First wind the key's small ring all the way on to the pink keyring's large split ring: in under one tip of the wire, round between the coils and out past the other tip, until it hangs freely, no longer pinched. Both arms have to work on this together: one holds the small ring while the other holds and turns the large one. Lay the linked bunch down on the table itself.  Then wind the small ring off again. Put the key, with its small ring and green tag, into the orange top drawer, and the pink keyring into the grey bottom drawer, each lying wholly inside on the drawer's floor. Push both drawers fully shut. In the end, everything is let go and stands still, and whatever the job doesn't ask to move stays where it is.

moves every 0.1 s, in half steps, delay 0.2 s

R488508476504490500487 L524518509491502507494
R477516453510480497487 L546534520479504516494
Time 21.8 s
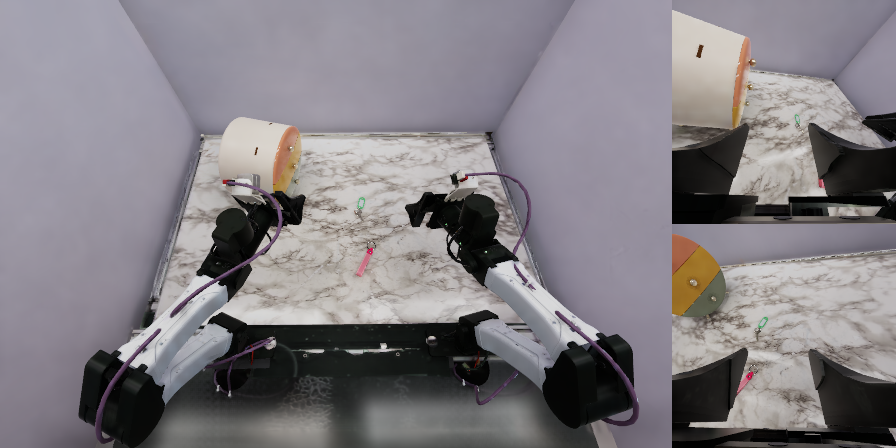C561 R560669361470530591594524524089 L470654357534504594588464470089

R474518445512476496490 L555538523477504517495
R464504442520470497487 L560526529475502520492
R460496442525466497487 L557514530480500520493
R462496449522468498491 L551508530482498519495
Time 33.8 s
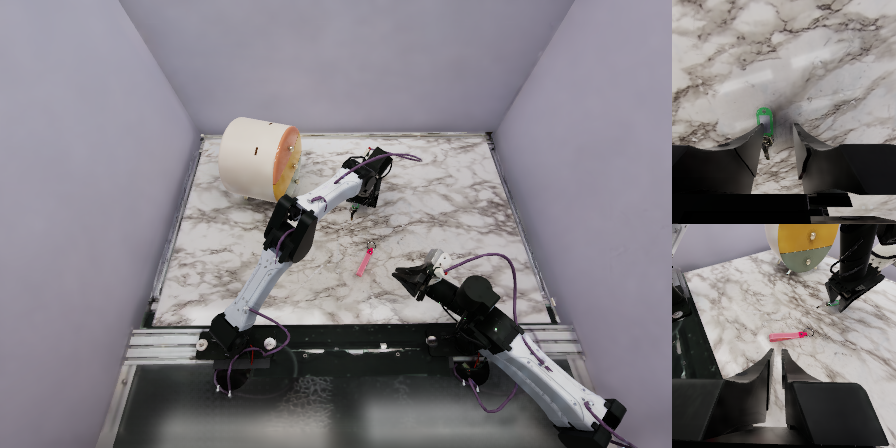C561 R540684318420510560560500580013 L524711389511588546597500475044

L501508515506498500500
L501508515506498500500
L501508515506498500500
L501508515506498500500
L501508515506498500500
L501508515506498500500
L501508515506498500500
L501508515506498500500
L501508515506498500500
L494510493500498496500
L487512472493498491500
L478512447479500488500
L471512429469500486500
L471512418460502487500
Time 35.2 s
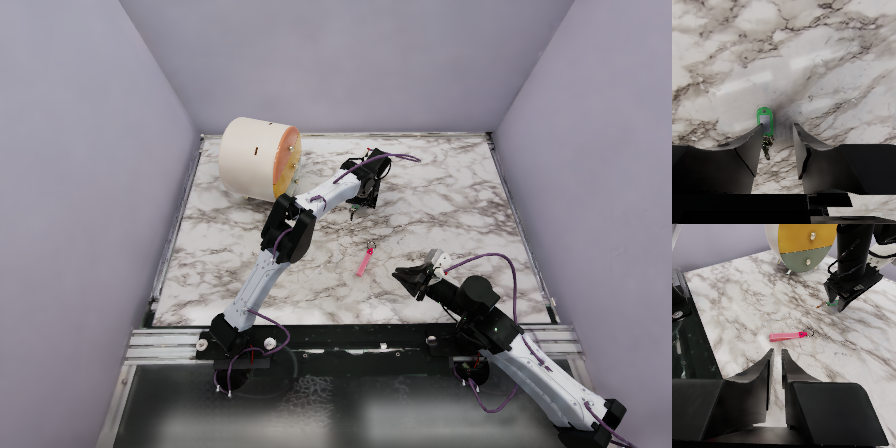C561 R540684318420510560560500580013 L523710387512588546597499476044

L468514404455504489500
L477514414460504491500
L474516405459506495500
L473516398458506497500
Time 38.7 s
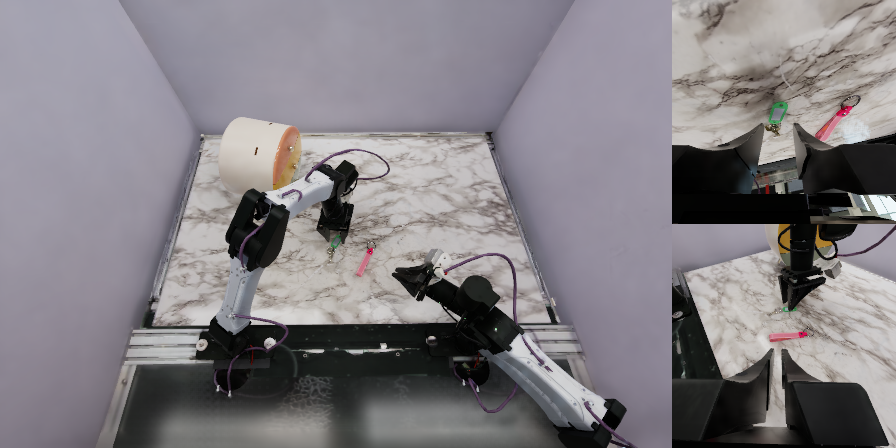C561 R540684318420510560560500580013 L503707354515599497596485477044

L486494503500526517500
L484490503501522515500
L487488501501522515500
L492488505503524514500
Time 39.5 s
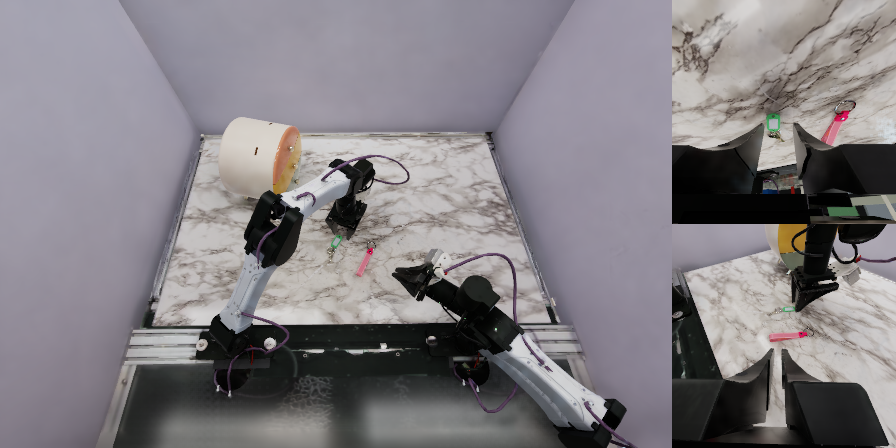C561 R540684318420510560560500580013 L507708358507600501590494456044

L481490493496508509500
L481490493497506507500
L483490494497504507500
L485490494498504506500
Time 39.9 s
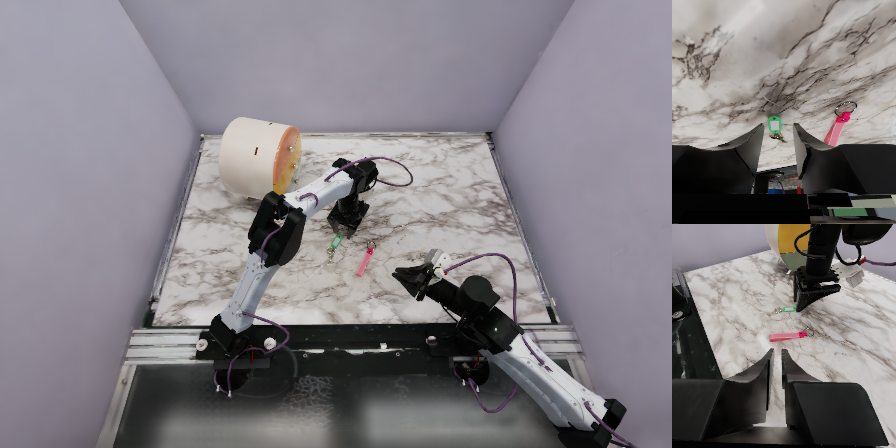C561 R540684318420510560560500580013 L508708359505600502588497452044

L487490495498504506500
L491492496
L496492500
L497496501
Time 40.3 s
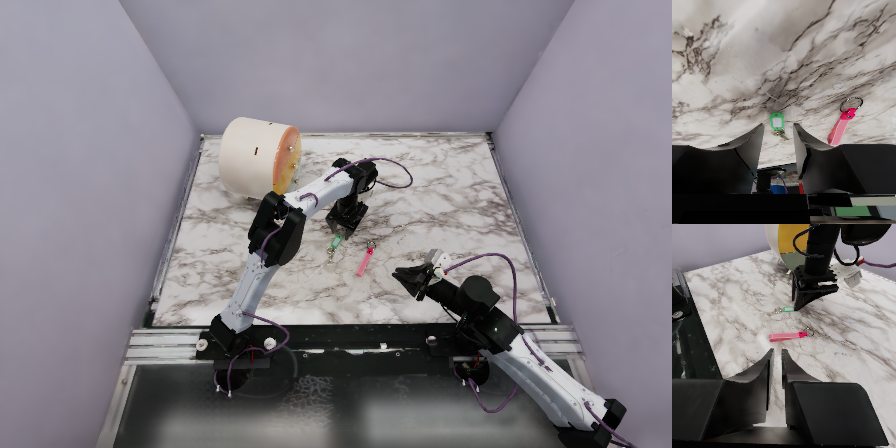C561 R540684318420510560560500580013 L506707358502600500587498451044

hold
hold
hold
L502510501501498498494
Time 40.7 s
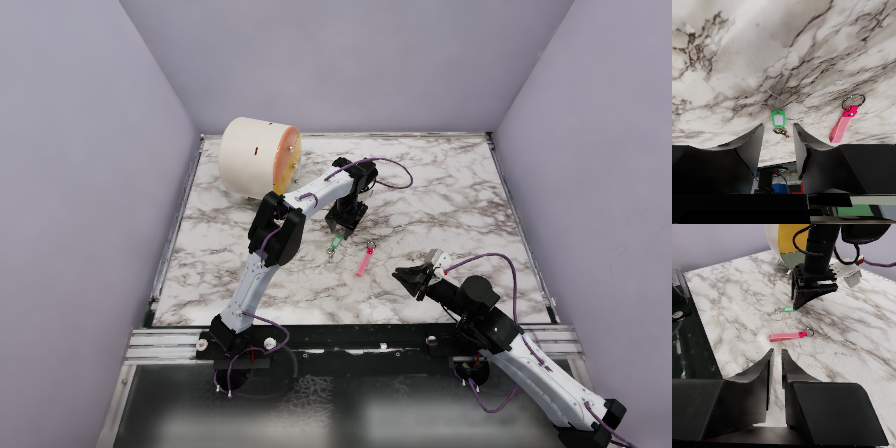C561 R540684318420510560560500580013 L505707358501600500586499450044

L503518499501498498494
L501526496
L500528496
L498528495
L501528498
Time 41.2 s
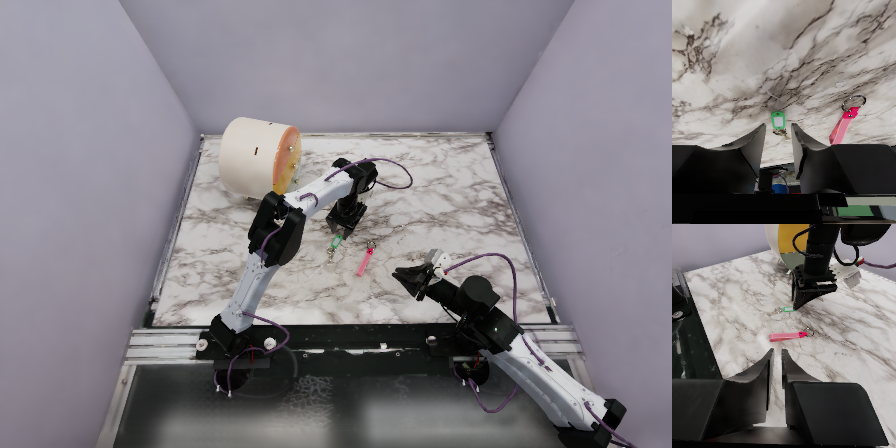C561 R540684318420510560560500580013 L505708358501600500586499450039

L501524496
L500526496
L500530496
L498528495
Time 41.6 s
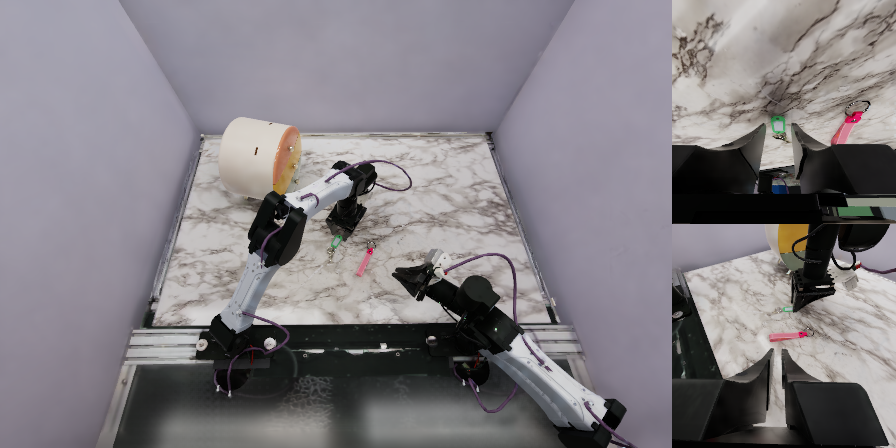C561 R540684318420510560560500580013 L505710358502600500586499450039

L500522496
L500520496
L498518495
L498518493
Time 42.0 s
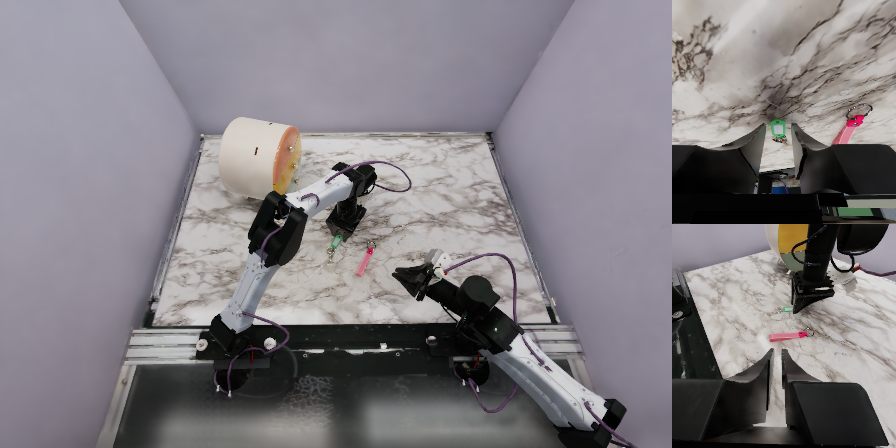C561 R540684318420510560560500580013 L505711358502600501586499450039

L497518492
L498516493
L500510496
L503504499
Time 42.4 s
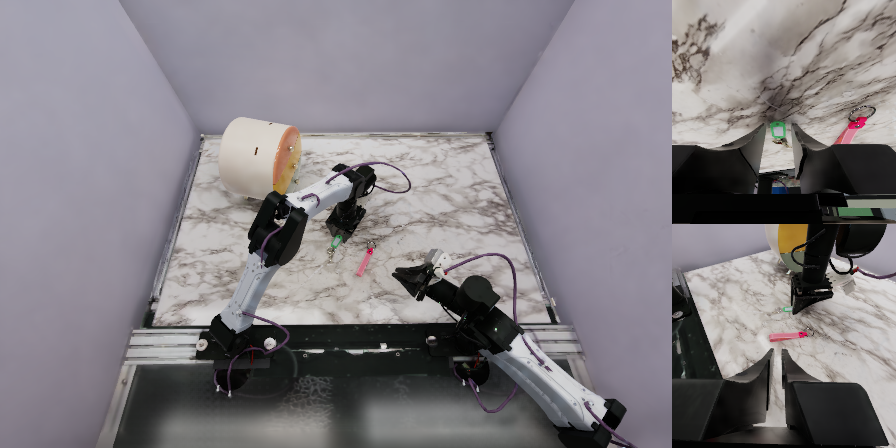C561 R540684318420510560560500580013 L505712357502600500586499450039

L503504499
L503504499
L503504499
L503504499
L502504501
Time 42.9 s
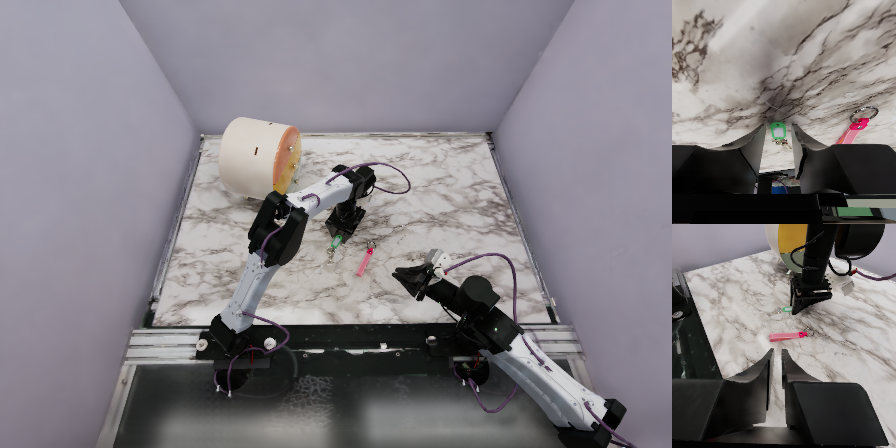C561 R540684318420510560560500580013 L505713357501600500587499450039

hold
hold
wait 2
L500504500500502500472
L500504500500502500472
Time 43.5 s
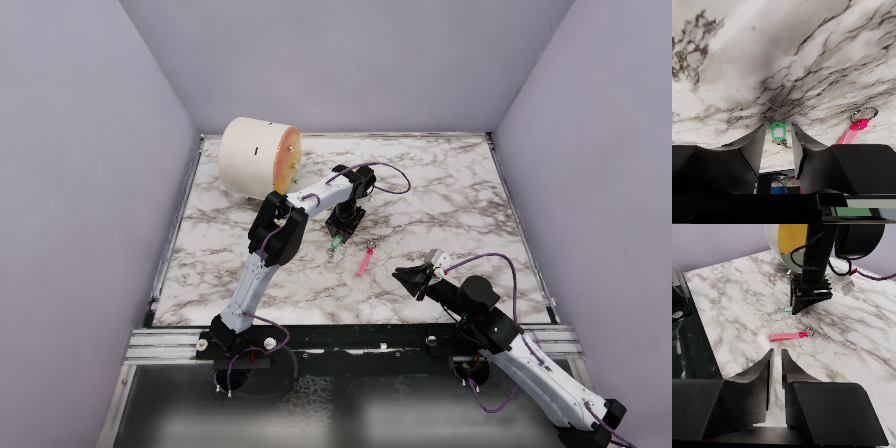C561 R540684318420510560560500580013 L505713357501600500587499451039

L500504500500502500480
L500504500500500500491
L500504500500500500491
L500504500500500500491
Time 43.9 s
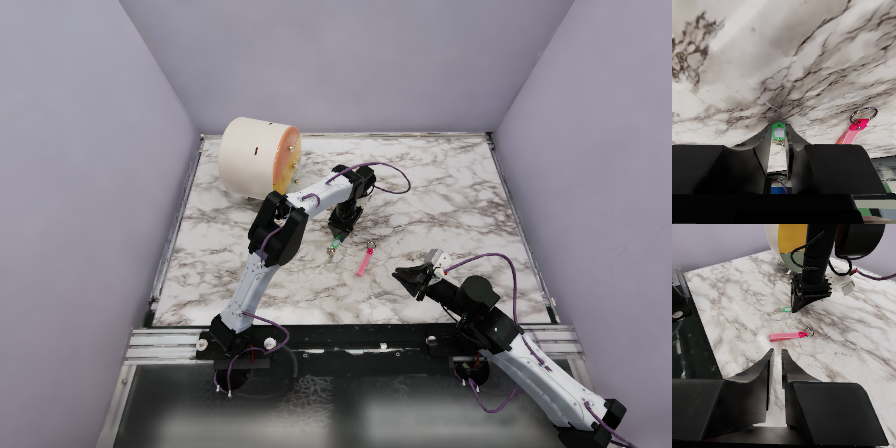C561 R540684318420510560560500580013 L505713357501600500587499451020

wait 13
R482502513 L500476500
R467504526 L500448500
R452504537 L501420498
R447488548508504507500 L501394498
R445456556519506518500 L502384490497490501490
R441436561527506525500 L498384476494480504490
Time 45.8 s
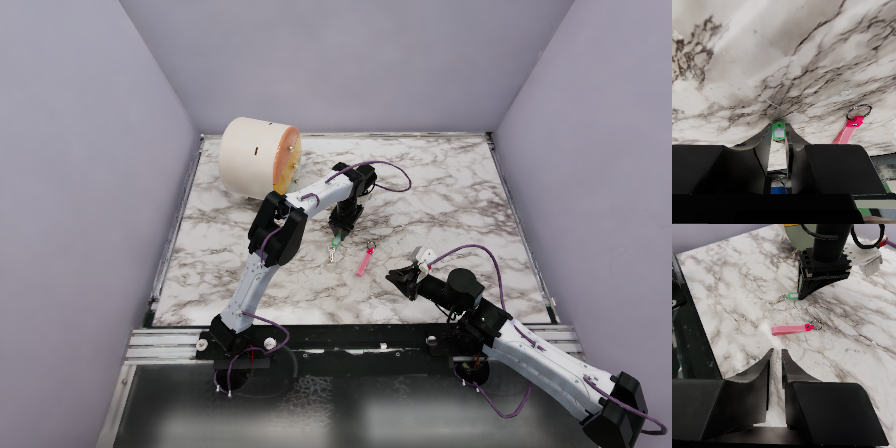C561 R535692319420524556558503582013 L506709358502600501587499450020

R437424564528506528500 L498390461491466507490
R435420565526506527500 L498402450488458510490
R446412557526506527500 L492428452488464510490
R450416554524506526500 L487454461489476511490
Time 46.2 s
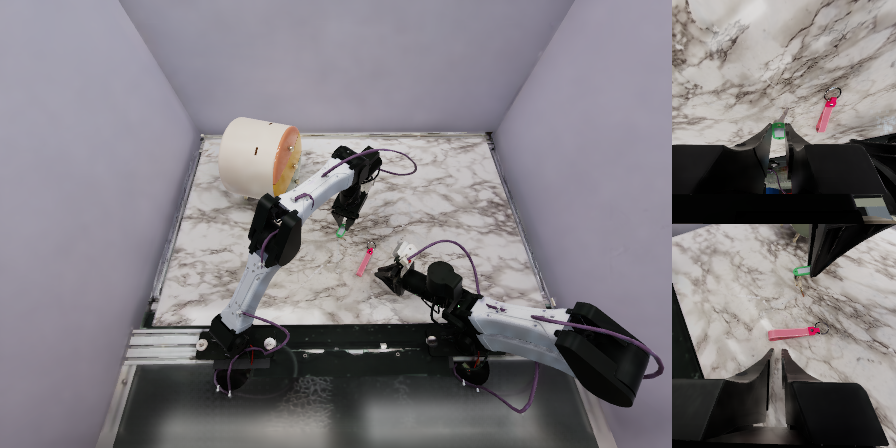C561 R529697324421527555558502582013 L509695358504600503591498458020

R457432546519506522500 L482470469490486509490
R456452543513504516500 L484474481493492506490
R468458535510504512500 L488474487497496503490
R472458530510504512500 L491474490
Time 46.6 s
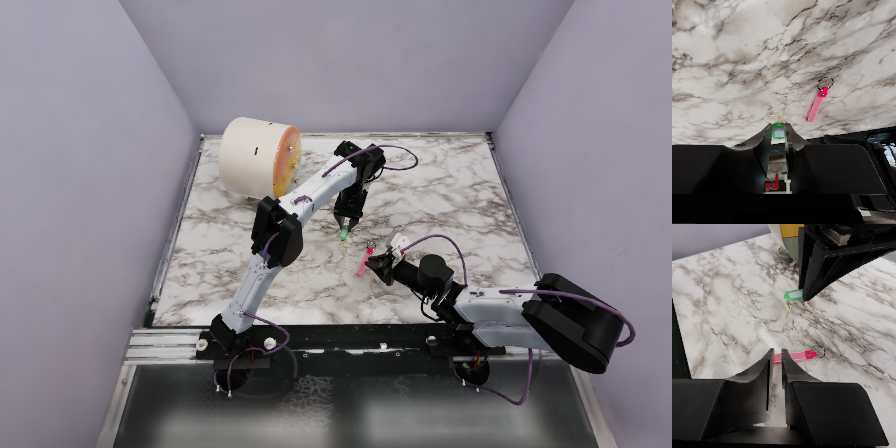C561 R522692330420519557558501581013 L509691354501600500595499469020

R475460527510504512500 L490474492
R474466529509504510500 L492476493
R474470529507504509500 L493482495
R475468527507504509500 L495488496
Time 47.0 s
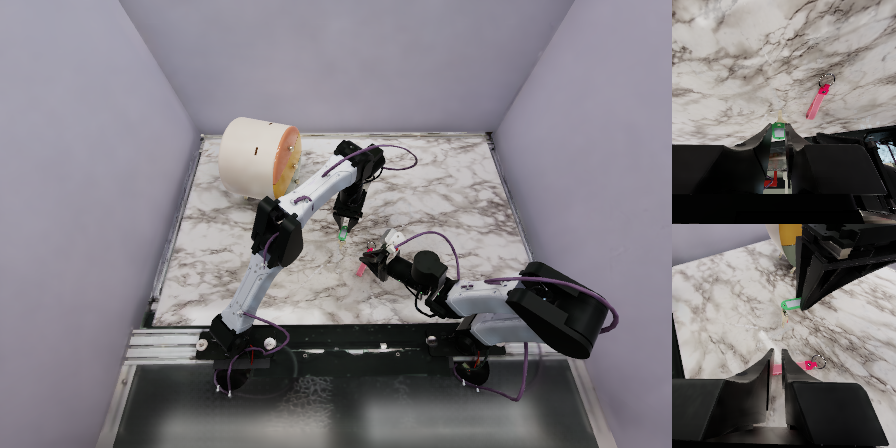C561 R519691333420517557558500581013 L509690354500600499595500470020

R475468527507504509500 L496490499
R478470524507504509500 L499490502
R483472521507504509500 L501492503
R487472518507504509500 L501492503
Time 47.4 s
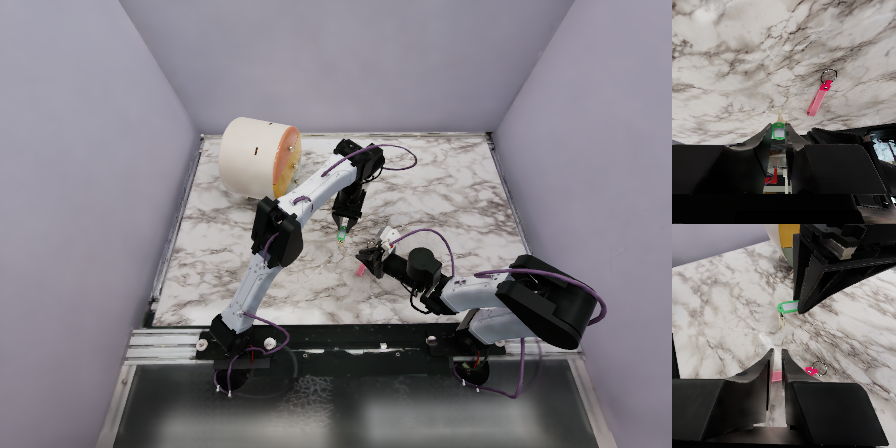C561 R516691335420517557558500581013 L508689353498600497596501470020

R490470515507504509500 L501494503
R490470515507504509500 L501494503
R490470515507504509500 L501494503
R490472515505504508500 L501494503
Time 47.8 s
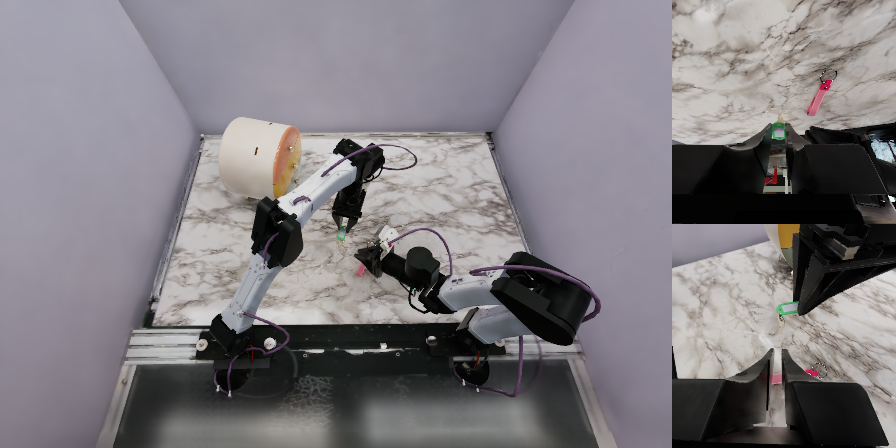C561 R516691335420516558558500581013 L508689353498600497596501470020

R491476514506504507500 L501494503
R495484509502502505500 L501494503
R499494504 L502494501
L502494501
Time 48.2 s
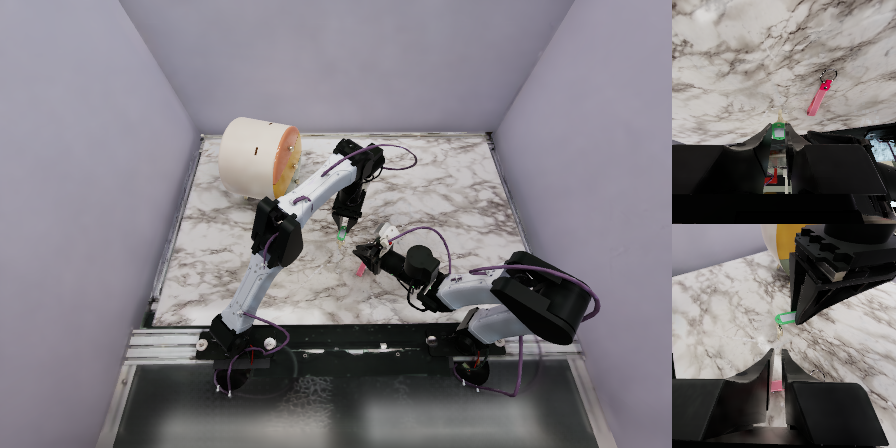C561 R514688337420512559559500580013 L508689353498600497596501470020

L500494500
L499496502
hold
hold
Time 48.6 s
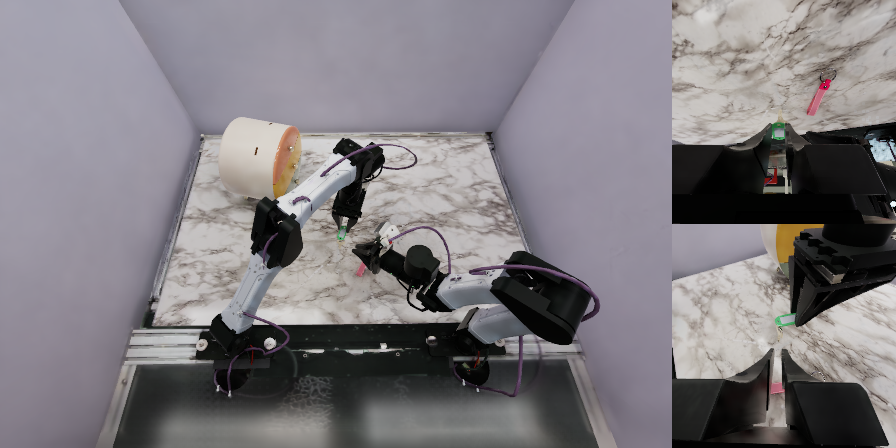C561 R514687337420511559560500580013 L508688353499600498596500470020

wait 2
R492504503
R484504509
R477506515
R474504518
R474500518
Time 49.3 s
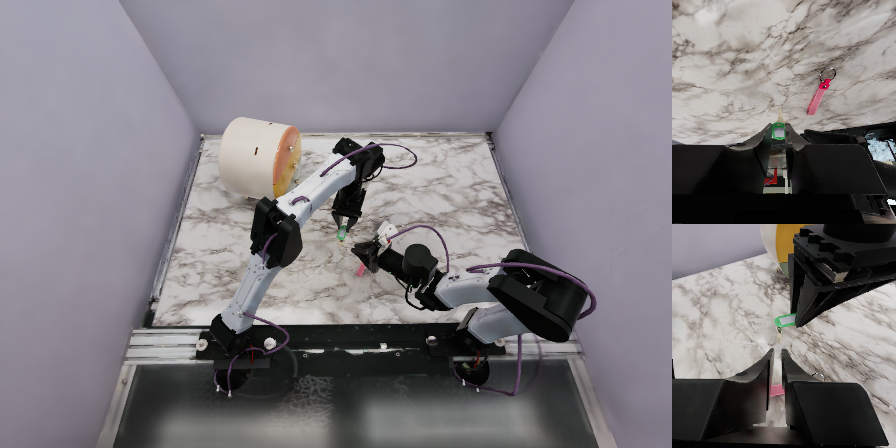C561 R513688338420512559560500580013 L508688353499600498596500470020

R477496517
R483494511
R485496507
R485498507
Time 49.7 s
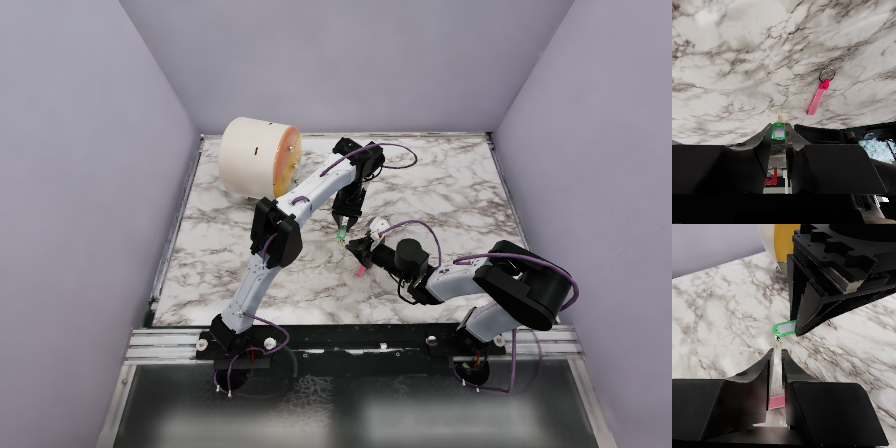C561 R509689341420513559560500580013 L508687353499600498596500470020

R487498506
R489496507
R490496505
R489496507
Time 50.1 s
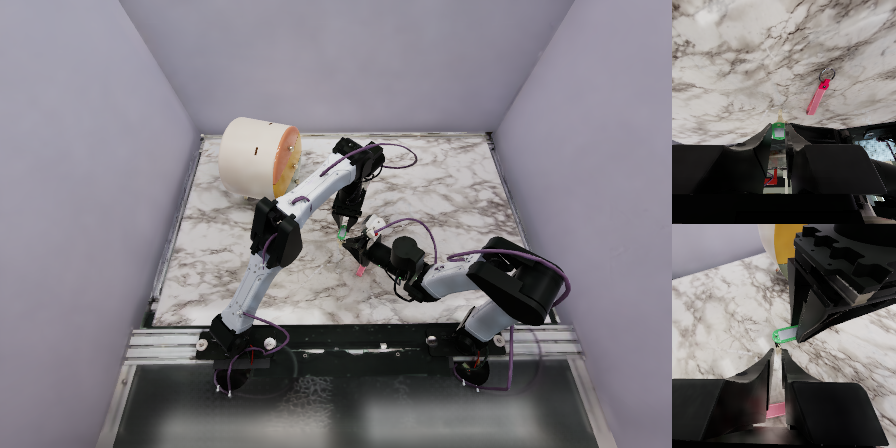C561 R507689343420513559559500580013 L508687353499600498596500470020

R487498506
R492498503
R496498500
hold
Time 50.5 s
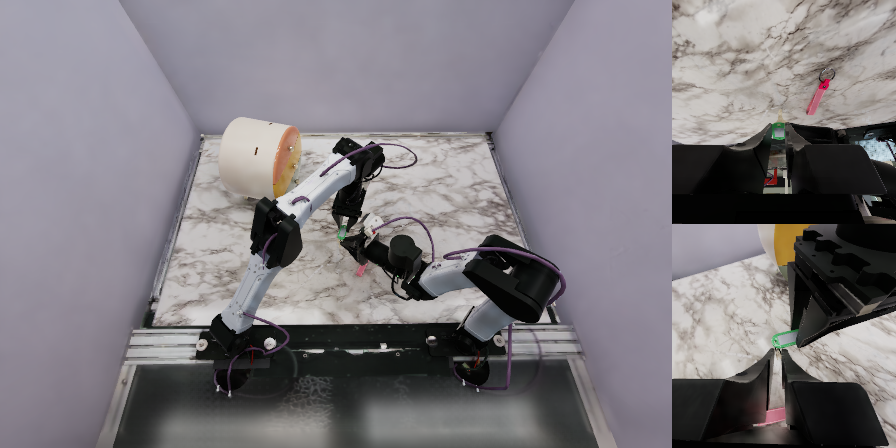C561 R506689344420513559559500581013 L508687353499600498596500470020

hold
hold
hold
hold
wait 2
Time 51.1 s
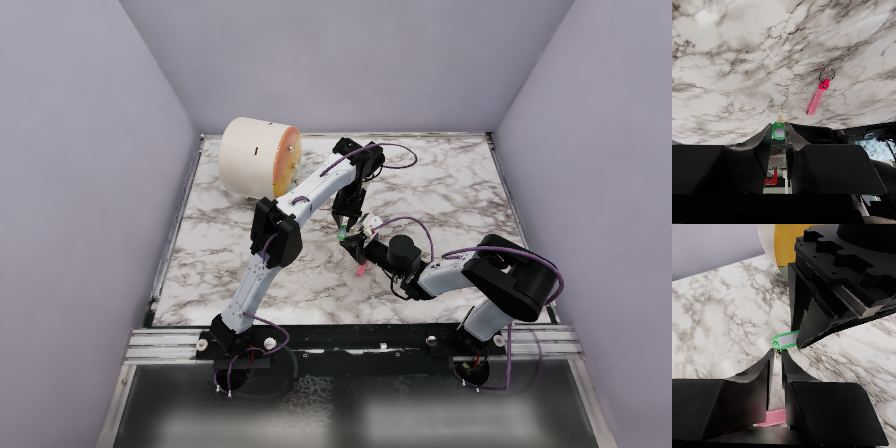C561 R505689344420512559560500580013 L508687353499600498596500470020

hold
R500498500502500501495
R500498500502500501495
hold
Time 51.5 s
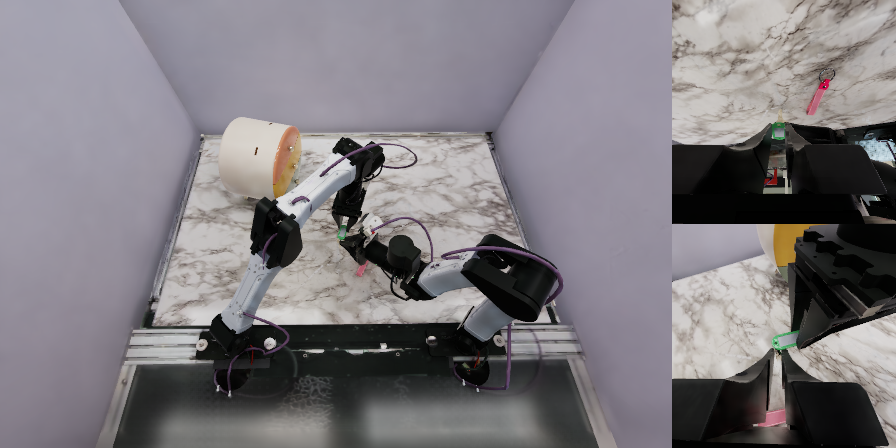C561 R505689344421512559560500580012 L508687353499600498596500470020

hold
hold
hold
hold
